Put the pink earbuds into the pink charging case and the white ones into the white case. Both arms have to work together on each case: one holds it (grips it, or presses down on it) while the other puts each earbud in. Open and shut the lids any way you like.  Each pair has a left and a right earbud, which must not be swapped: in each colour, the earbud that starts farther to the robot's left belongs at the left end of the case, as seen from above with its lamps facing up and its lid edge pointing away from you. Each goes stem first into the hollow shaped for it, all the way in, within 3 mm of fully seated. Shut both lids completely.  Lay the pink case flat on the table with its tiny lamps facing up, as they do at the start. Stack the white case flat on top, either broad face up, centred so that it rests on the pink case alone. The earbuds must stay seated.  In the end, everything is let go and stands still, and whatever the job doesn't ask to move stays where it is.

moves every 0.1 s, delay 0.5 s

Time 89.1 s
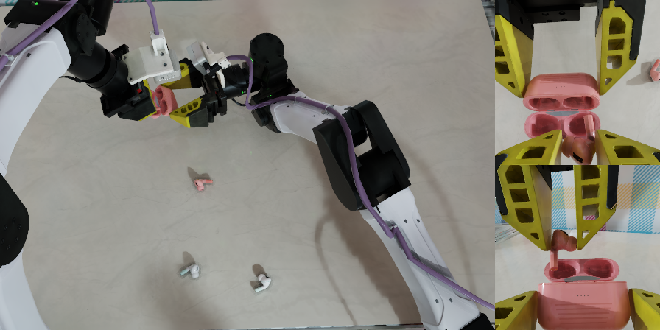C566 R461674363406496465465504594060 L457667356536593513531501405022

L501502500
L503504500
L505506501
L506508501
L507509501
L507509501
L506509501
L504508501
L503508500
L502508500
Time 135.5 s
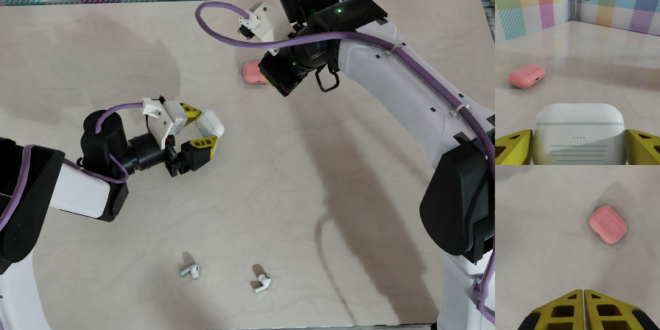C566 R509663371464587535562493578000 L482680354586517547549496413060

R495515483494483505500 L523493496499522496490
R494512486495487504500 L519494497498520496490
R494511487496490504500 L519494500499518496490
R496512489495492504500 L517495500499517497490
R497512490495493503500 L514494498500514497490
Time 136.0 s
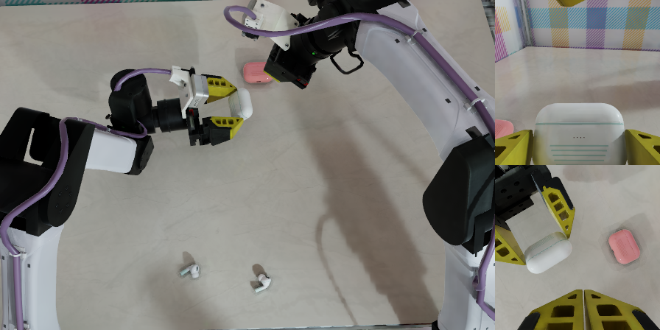C566 R507659369447583520530496595000 L497677362599505514514502401060

R497514491495495503500 L512492498501512497490
R497514491495497502500 L510492498502511497490
R497514492495498502500 L510493499502511498490
R497516491495498502500 L510494499502510498490
R498516491495498502500 L508494499502509498490
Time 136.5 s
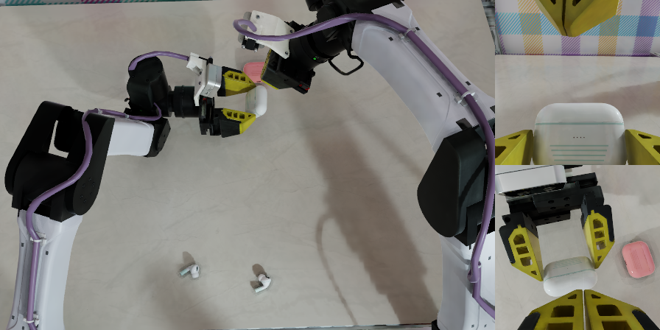C566 R505662368443581513519497598000 L502677363600501497497498400060

R498515490494498502500 L506495497502507499490
R499512491495498502500 L504496497502505499490
R499510490495498502500 L503495497502504499490
R499510490495498502500 L503495498502504499490
R499510489494498502500 L503496498503504499490
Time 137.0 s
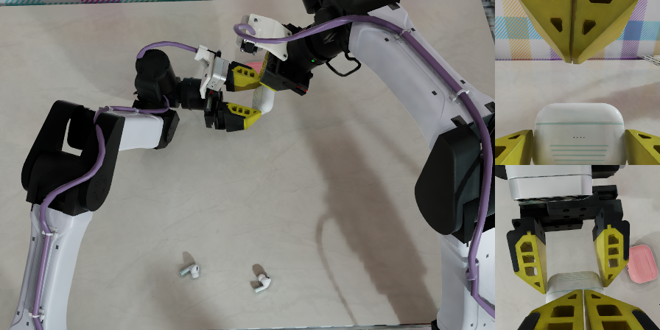C566 R505664368443581513518497598000 L505676364599499489489498401060

R499507491495499501500 L503498499502503500490
R499504494497499501500 L502499499
R500503495
R501502496
hold
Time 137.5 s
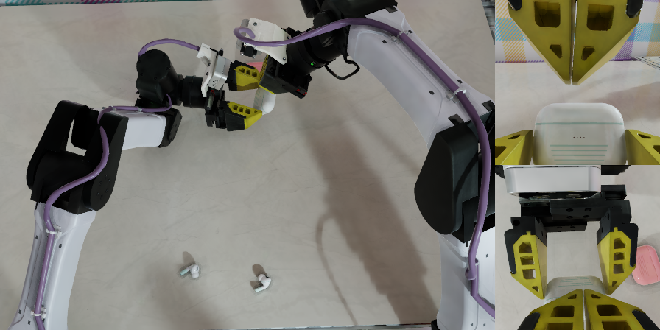C566 R504666367442581512517498599000 L505676364599498486486499401060

hold
hold
hold
hold
hold
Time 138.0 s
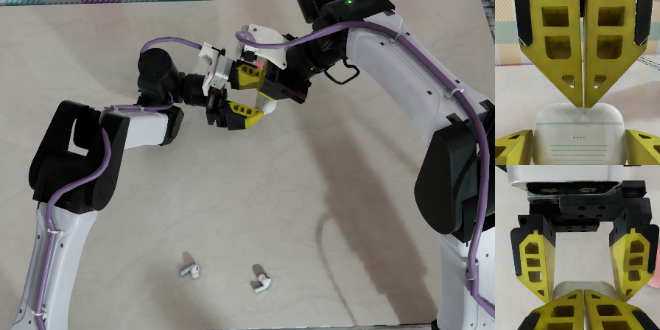C566 R504667366441580508516501599000 L506675363599498483483500401060

hold
hold
R501506501499501500500
R501512503498502501500
R504515502498502501500
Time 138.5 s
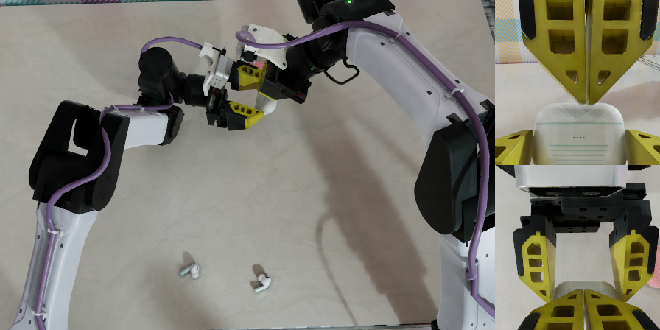C566 R504667366441580508516501599000 L506676363599499483483499401060

R506515504
R507512506502502502500
R510510506502502501500 L500498500
R513507505502502499500 L500496500
R515502505502503498500 L499493501503499498490
